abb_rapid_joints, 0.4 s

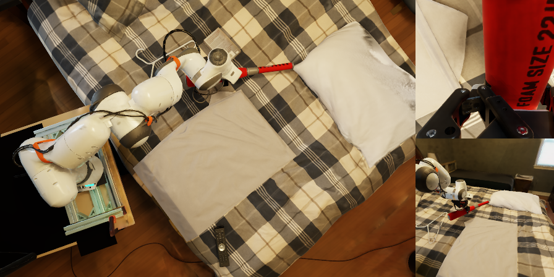R joints 14 63 4 -73 -6 145 31, 739 222 68, 15 4 -99, 20 98 7, 55. Camera 519 -148 1475, 3 7 -100, 94 -33 0
MoveAbsJ [13.8,63.3,3.8,-72.9,-6.1,145.4,31.4], vmax, fine, tool0;
g_MoveTo 54.6;

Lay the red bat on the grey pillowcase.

MoveAbsJ [10.5,55.4,4.5,-88.8,-6.7,153.5,27.3], vmax, fine, tool0;
g_MoveTo 14.1;
